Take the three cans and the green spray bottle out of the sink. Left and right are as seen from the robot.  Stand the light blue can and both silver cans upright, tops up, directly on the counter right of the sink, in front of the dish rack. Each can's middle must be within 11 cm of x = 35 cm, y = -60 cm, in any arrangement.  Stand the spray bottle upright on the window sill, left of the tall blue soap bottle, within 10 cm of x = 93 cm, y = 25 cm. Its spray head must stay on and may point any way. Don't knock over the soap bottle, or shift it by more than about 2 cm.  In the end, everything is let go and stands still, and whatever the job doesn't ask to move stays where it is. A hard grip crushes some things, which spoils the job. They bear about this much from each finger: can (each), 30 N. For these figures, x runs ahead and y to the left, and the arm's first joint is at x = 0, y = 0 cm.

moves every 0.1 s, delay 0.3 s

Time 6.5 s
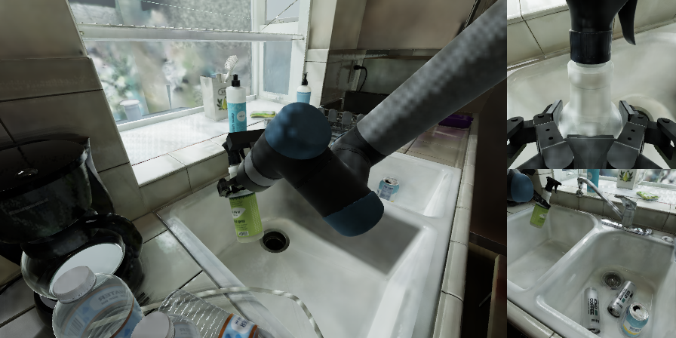C531 R488572356465572559589506546064

R451444536524497513490
R449451537524497512490
R445466542522497512490
R444475545522498511490
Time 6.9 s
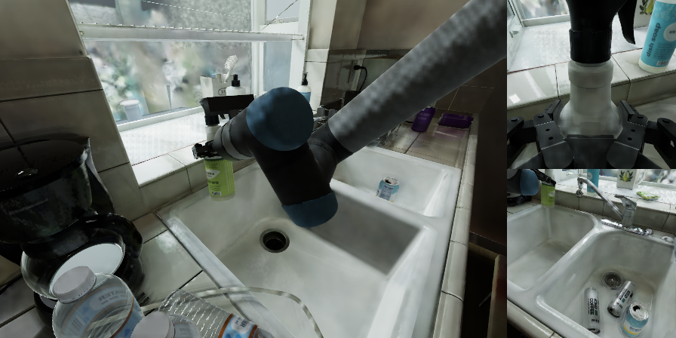C531 R472549367453546575586505551064

R449493543517498509490
R456505537514499506490
R473517525508499503490
R484519516506500502490
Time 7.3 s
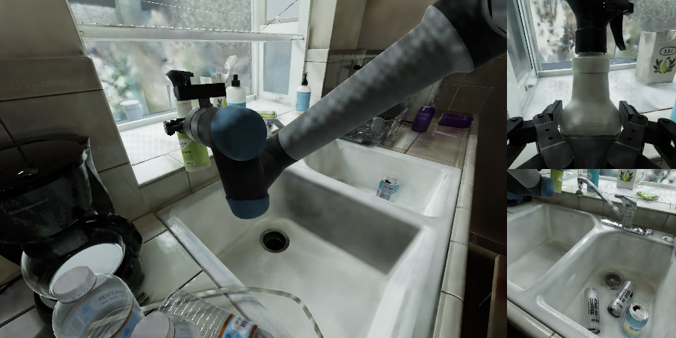C531 R453537382446517582584502555065

R495516506
R498511504
R501509502
R501509502
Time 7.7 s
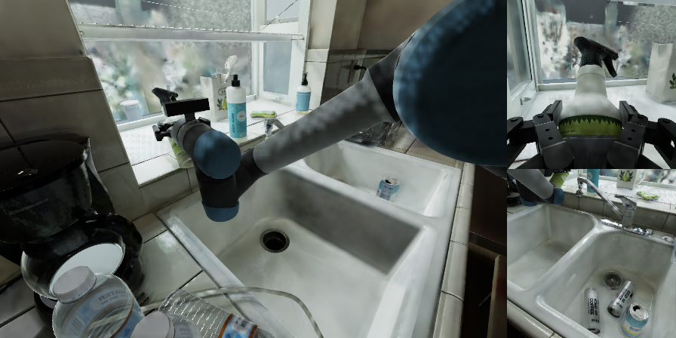C531 R443541390444505583583500556065

R500509502
R500509502
R501509502
R501509502
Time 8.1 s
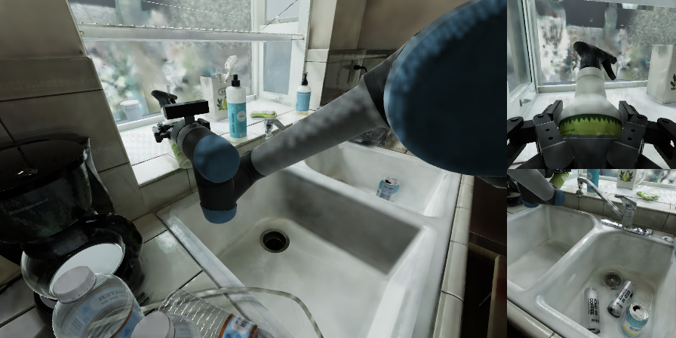C531 R442541390444504583583500556064

R501509502
R501508502
R501508502
R500506501497500498490
R499504500496500497490
R497509503491500493490
R497513505487500490490
R496518506483500488490
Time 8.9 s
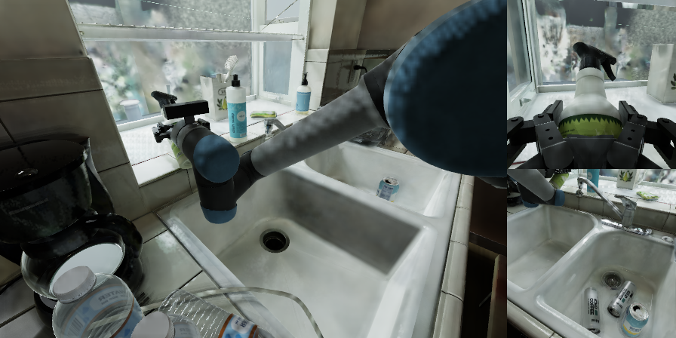C531 R442542390444505583583501556064

R497519506482500488490
R498518506481500487490
R499519505480500486490
R500518503481500487490
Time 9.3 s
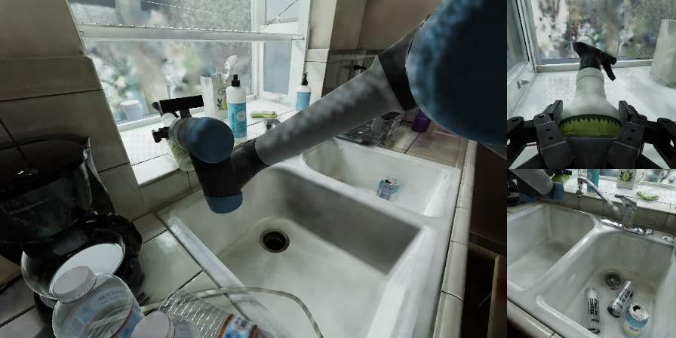C531 R441547391446525580583500556064

R501515502483500488490
R501510502488500492490
R501506502492500494490
R501501502496501498490
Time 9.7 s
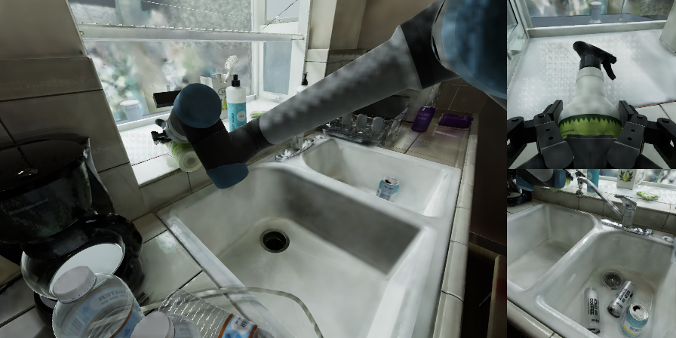C531 R440555392452552571583500556064

R501499501
R501497501
R501497501
R501497501
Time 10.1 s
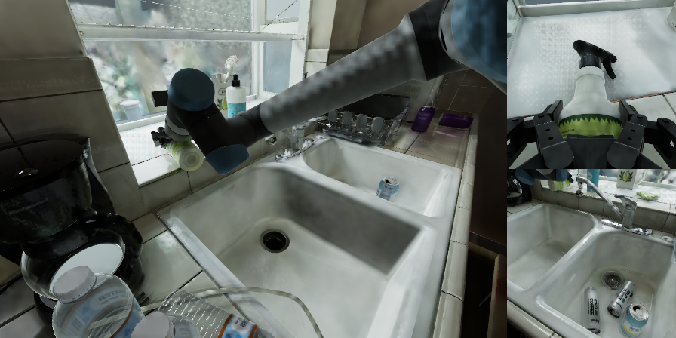C531 R440558393456562565583500556064

R501497501
R501498501
R501498501
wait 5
R500500500500500500521
R500501500500500500521
R500501500500500500521
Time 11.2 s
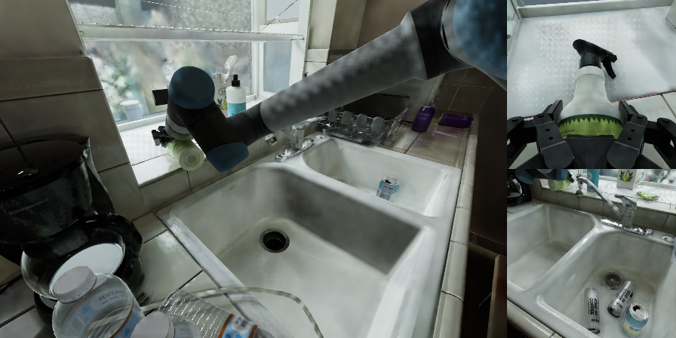C531 R440557393456562565583500556064

R500501500500500500516
R501502498497500498500
R502503496494499496500
R506505491486499490500
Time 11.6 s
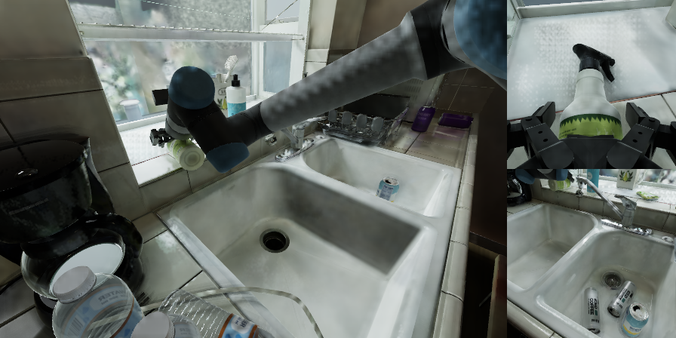C531 R440557393456562565583500556083

R508506487480500486500
R511506483475500482500
R511506482473500481500
R511505483473500482500
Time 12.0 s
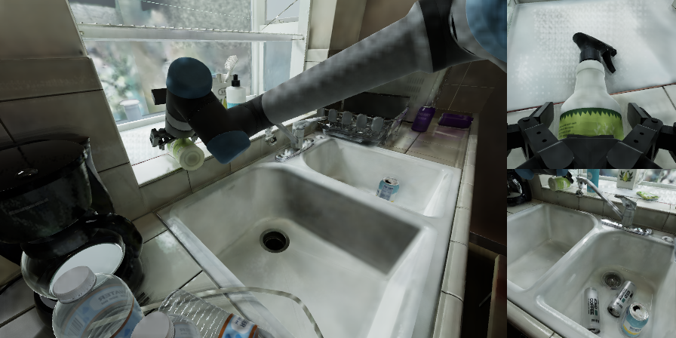C531 R442559391461572557583500556085

R510505484474500483500
R508507488482500488500
R505507492487500491500
R502507497495500496500
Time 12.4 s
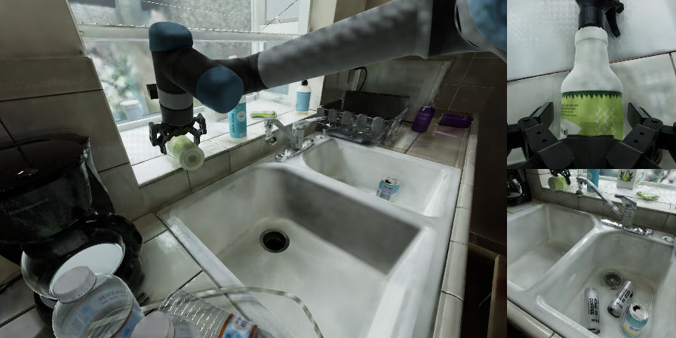C531 R446560384481594529582500557085

R500505499497500498500
R500506500
R500504500
R500504500
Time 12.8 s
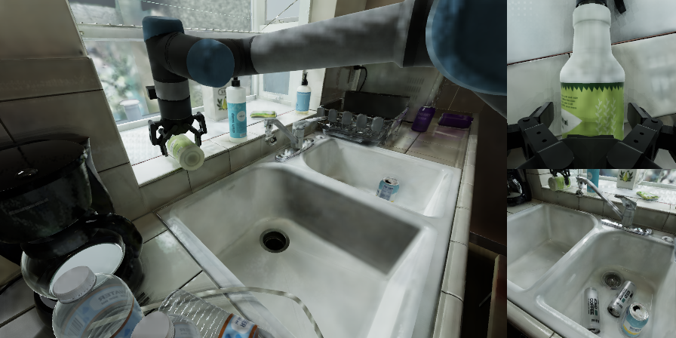C531 R448561382490598515582500557085

R500504500
R500503500
R500503500
R500502500
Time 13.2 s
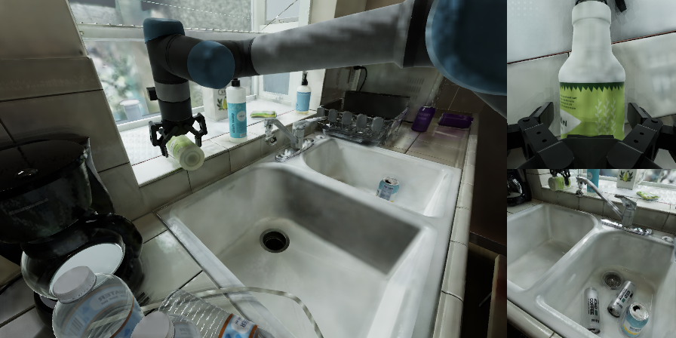C531 R448561382490598514582500557085

hold
hold
hold
R501501501500500500460
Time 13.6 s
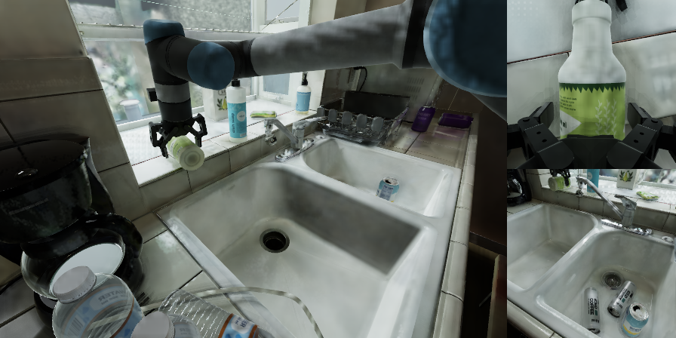C531 R448562382490598514582500557085

R501501502500500500460
R501501502500500500460
R500499501500500500460
R500500500500500500460
R500500500500500500460
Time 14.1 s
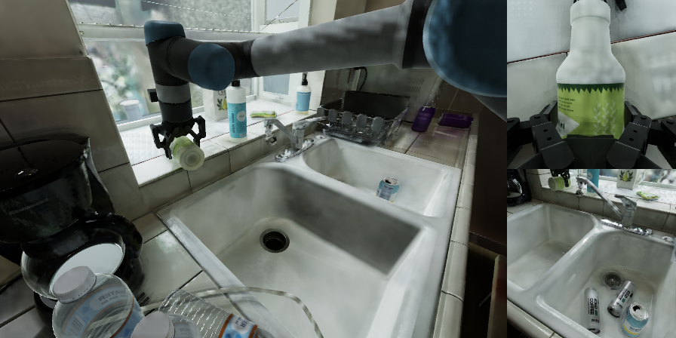C531 R448562382490598514582500557067

R500500500500500500460
hold
hold
R500495500502500501490
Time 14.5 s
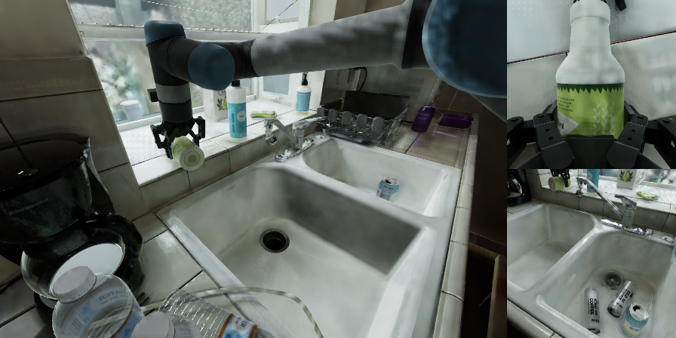C531 R448562382490598514582500557064

R500490501503500502490
R498478502510499508490
R496468503516498513490
R494461504524497520490
R493459505528497524490
R493462505531496526490
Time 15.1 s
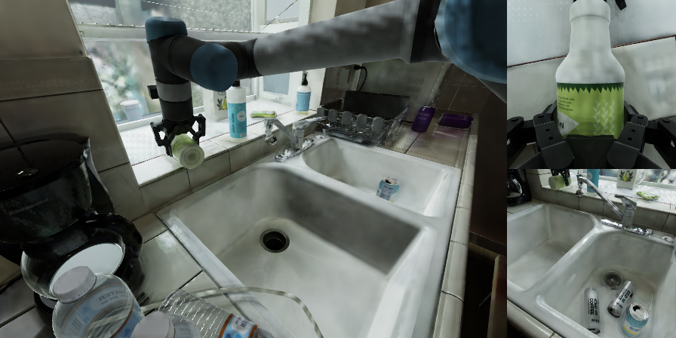C531 R448559383485597521582500557064

R494465504531496526490
R494471504531496526490
R494475504532497527490
R494485504532497526490
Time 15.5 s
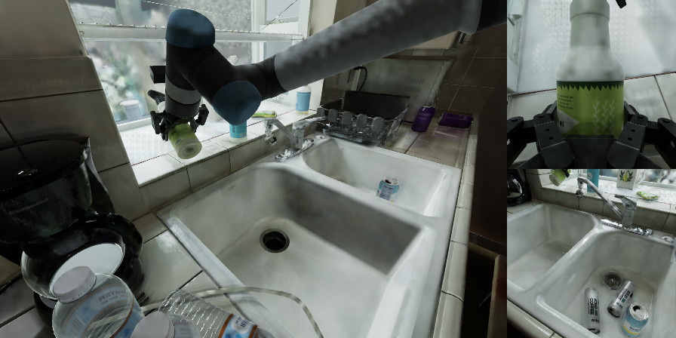C531 R446548385459576550579503561064

R495492503531497525490
R495501502529496524490
R495504502529496524490
R496509502524497520490
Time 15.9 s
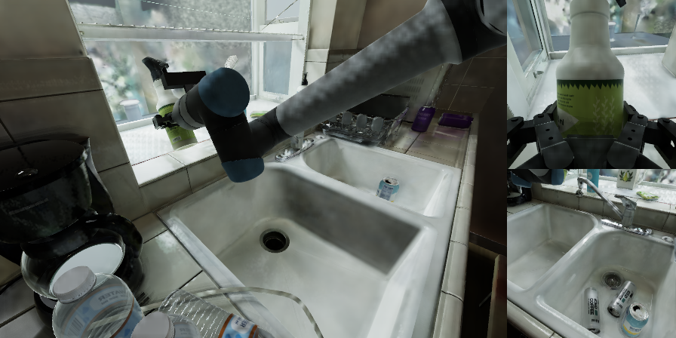C531 R444540387438534571576503565064

R497511502519498516490
R498510501510499508490
R499506501505500504490
hold
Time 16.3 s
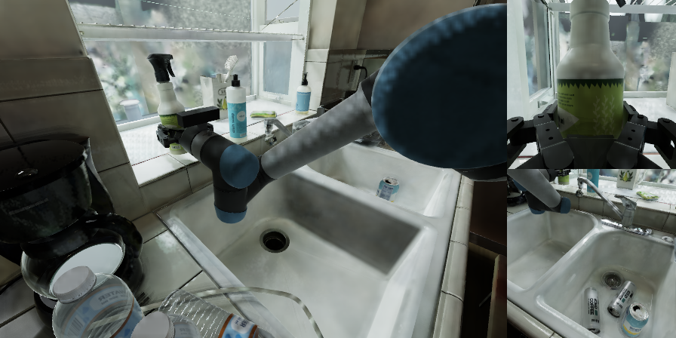C531 R442542388431491572572500569064

hold
hold
hold
hold
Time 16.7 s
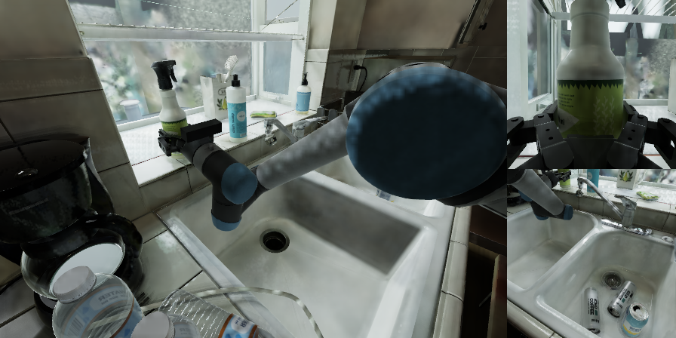C531 R442545389432483571572499569064

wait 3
R500500499500500500521
R500501500500500500521
R500501500500500500521
R500501500500500500516
hold
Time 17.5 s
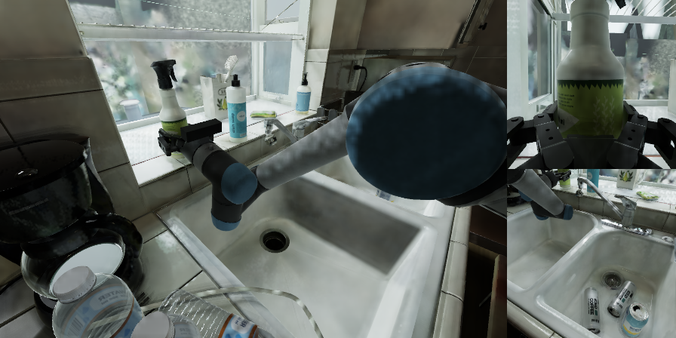C531 R442545389432483571572500569067

hold
hold
hold
hold
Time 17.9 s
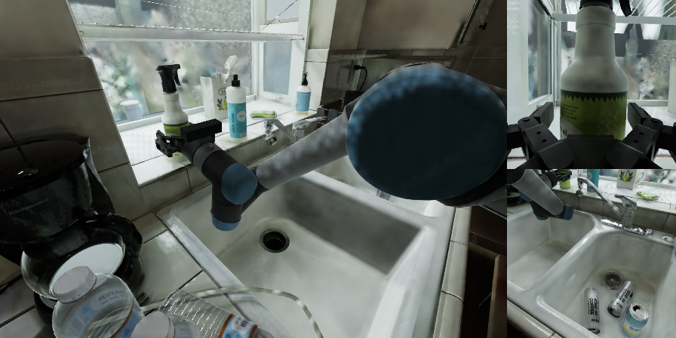C531 R442545389432482571572500569085

hold
R506498494
R511495488
R528486480
R540478476499499499500
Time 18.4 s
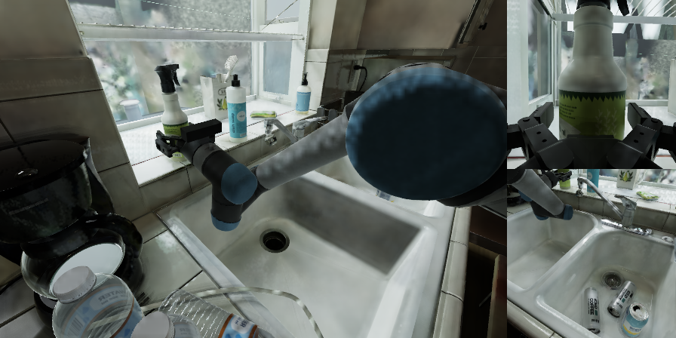C531 R442545389432482571572500569085

R556469486497499498500
R561464500494499497500
R567465516492501496500
R568468522490502495500
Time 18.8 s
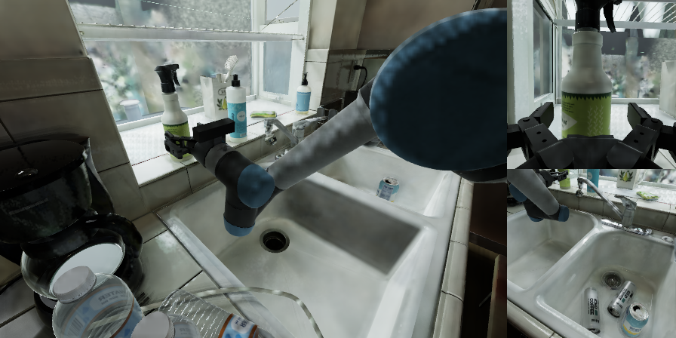C531 R453542382431485571572499570085

R570476524488504494500
R572481522485506493500
R574490517483509493500
R575496513482511493500
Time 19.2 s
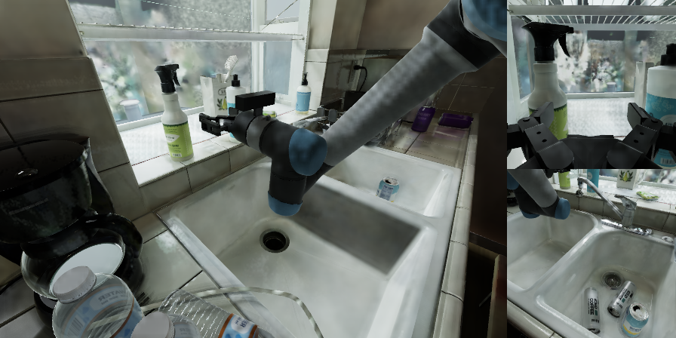C531 R476532386431497573573503569085

R576505510482512493500
R577510510482512493500
R575517510481512494500
R575521510481513494500
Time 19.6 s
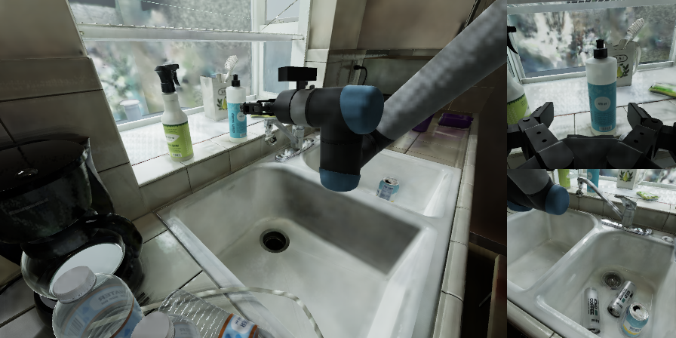C531 R503531391441520578580509559085

R574527510481513494500
R574530511481512494500
R571533512481512495500
R568533512482512496500
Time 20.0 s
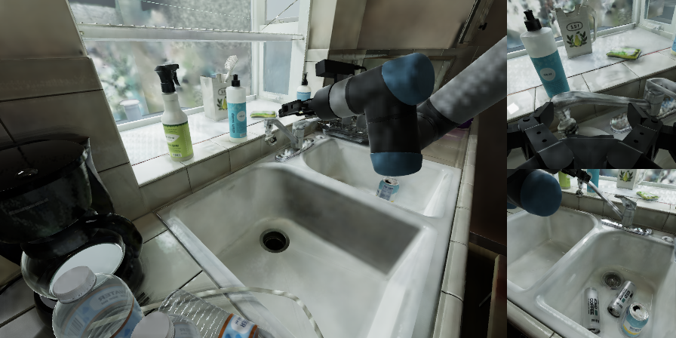C531 R530538394455543578589514543085

R566535511483512496500
R567536510483511495500
R567538510483511495500
R568538511482512495500
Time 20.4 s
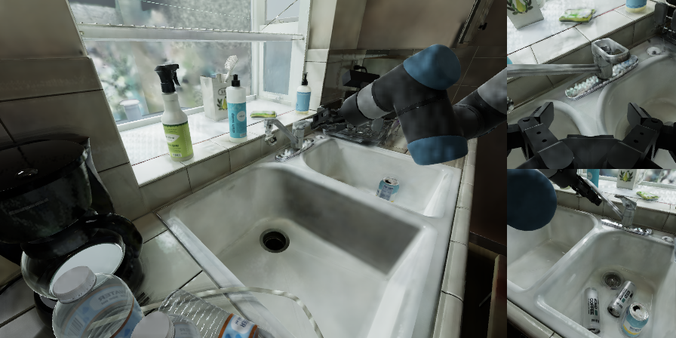C531 R555551398470564571595516525085

R568539511482512495500
R568540511482512494500
R568540511482511495500
R568540512482511496500
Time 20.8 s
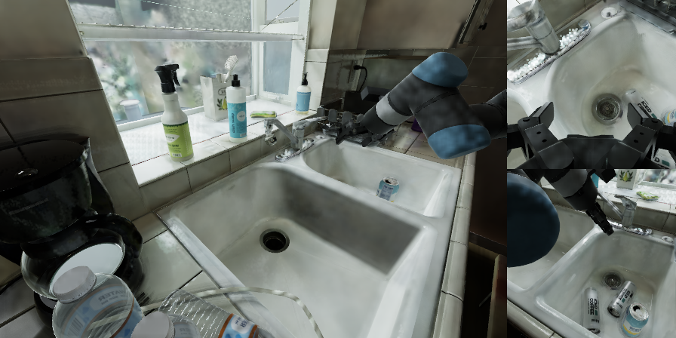C531 R579566402484580558599514507085

R567540512482511497500
R565541513482510497500
R559539513483509498500
R555538513485508498500
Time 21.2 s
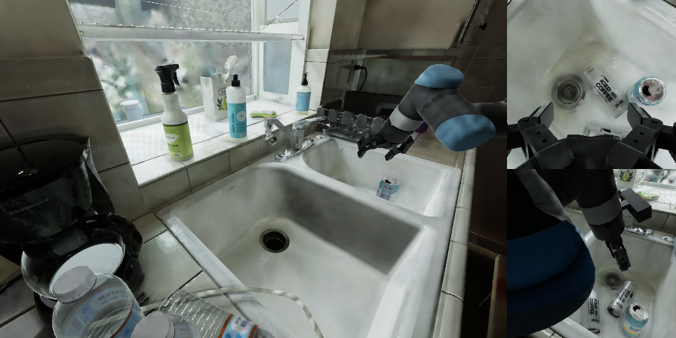C531 R604581405496592539599508491085

R539528509489506499500
R527520506493504499500
R512508503497501500500
R506503502
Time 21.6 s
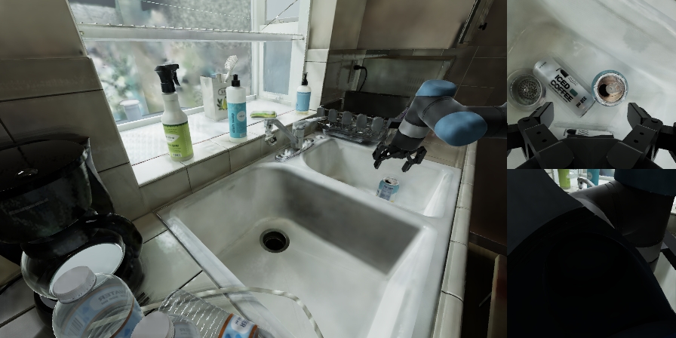C531 R624595409502598520598502479085

R501499502
hold
hold
hold
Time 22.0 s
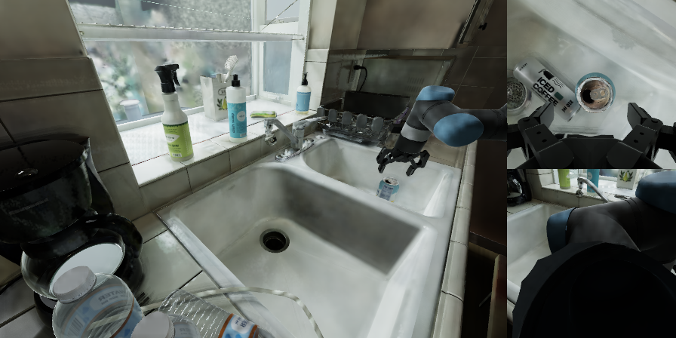C531 R629599410503599515597501477085

hold
R497502500501501497500
R493505499501501495500
R491511499501501493500
R493515498501501494500
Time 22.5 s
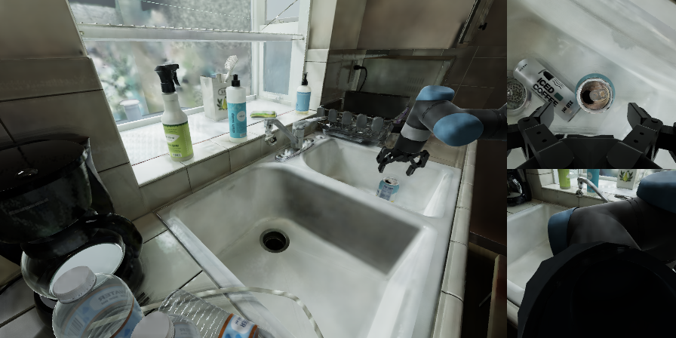C531 R629599410503599515597500477085

R502523502500501499500
R511528505498500505500
R514533507497500507500
R510534506498500505500
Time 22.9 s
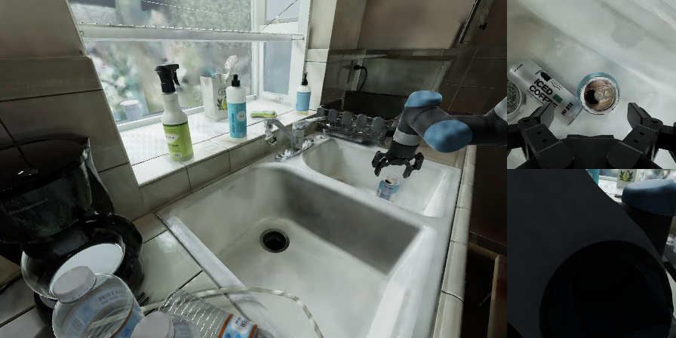C531 R627603410510598517597494475085

R504527504
R502518503
R500507502500500500478
R500503501500500500478
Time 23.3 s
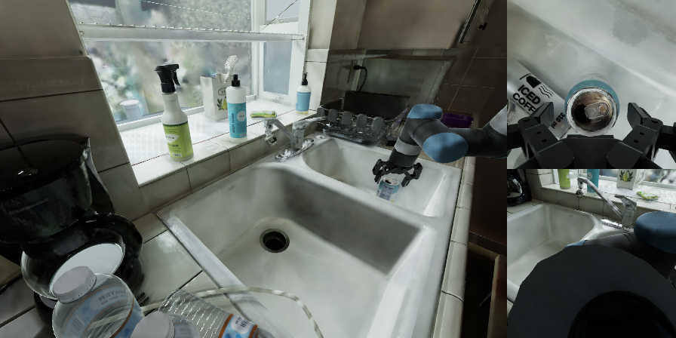C531 R631614412504599514597499475085

R500500500500500500479
R500500500500499500493
hold
hold
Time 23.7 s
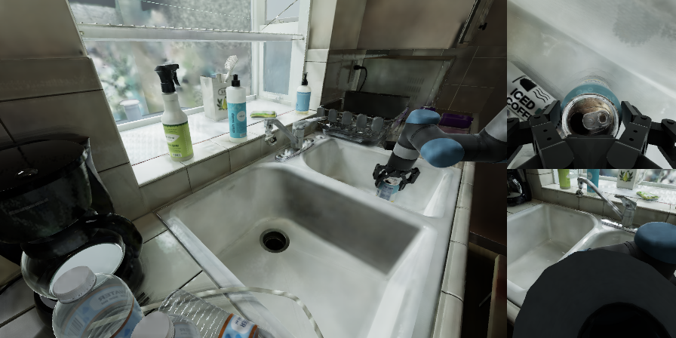C531 R631617413504599514597500475067

hold
hold
R500494499
R500487499
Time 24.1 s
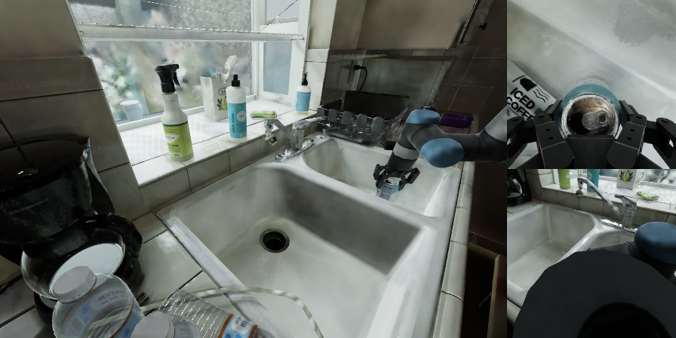C531 R631617413504599514597500476063

R498468496501500498500
R496454493501500496500
R494439490501500493500
R494435490501500491500
R494433492501500492500
R496436495500500493500
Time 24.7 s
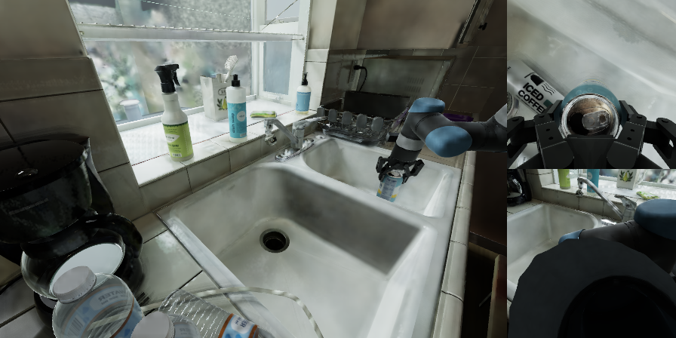C531 R630605411507599514597497476063

R498452499500500496500
R500466502
R500484502
R499491501
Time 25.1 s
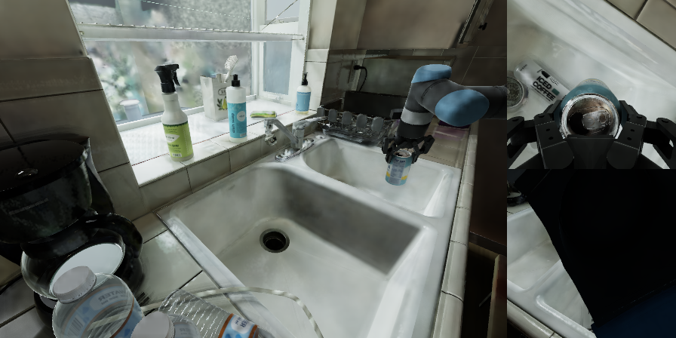C531 R629583408516598514596488476063

R499498500
hold
hold
hold
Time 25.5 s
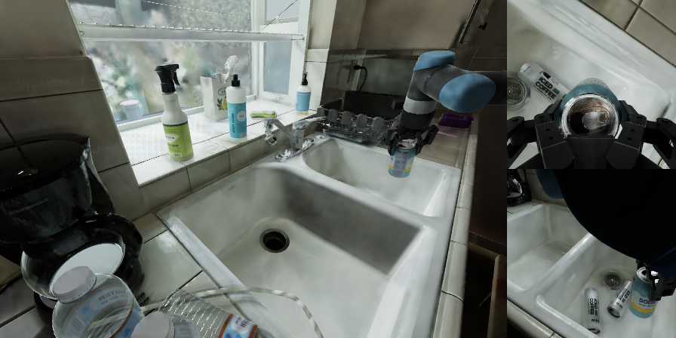C531 R629577409517597514596487476063

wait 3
R502491503499500500500
R504483506
R512465517498500502500
R518455525497500503500
R532451539498500504500
R540458546499500504500
R550472552501500503500
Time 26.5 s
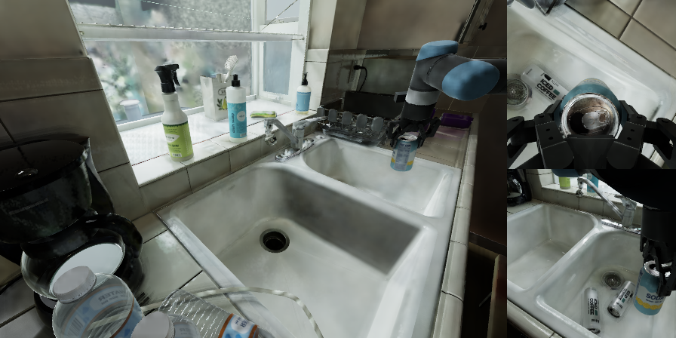C531 R631569412516598513596487476063

R552482553501500503500
R556494553501500503500
R557498554500500504500
R558505553500500504500
